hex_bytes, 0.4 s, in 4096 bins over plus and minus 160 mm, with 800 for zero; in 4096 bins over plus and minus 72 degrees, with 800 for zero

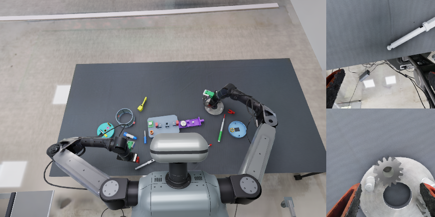R 307 1120 536, -22 97 13, 49 -1 87, 59. L -214 1062 131, 6 98 -18, 98 -9 -17, 92. Camera 1189, -2 92 40, 100 2 0

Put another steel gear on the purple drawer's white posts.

8187F18D380980C7E1598800800800800800800000
